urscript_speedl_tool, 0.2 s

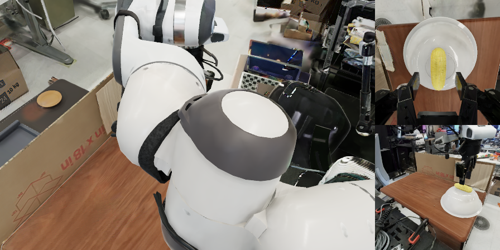R -2 661 723, -1 100 1, 82 2 -58, 59. Camera 790, 0 73 68, 100 0 0

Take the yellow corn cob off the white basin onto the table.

speedl(in_tool([0.001, -0.002, 0.001, 0.00, 0.00, 0.00]), a=5)
rq_move(86)
